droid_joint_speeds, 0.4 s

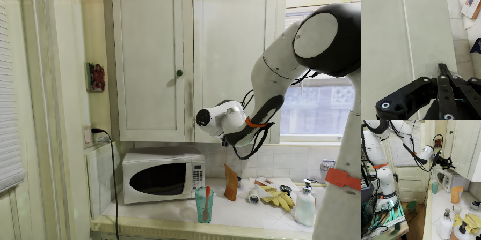R joints 8 -8 -20 -131 -92 131 26, 565 -273 378, 39 -84 -38, -17 34 -93, 0. Camera -83 414 569, 86 -50 -10, -50 -86 -2

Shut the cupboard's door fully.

[0.02, -0.30, 0.14, -0.31, 0.03, -0.19, 0.03, 0.50]
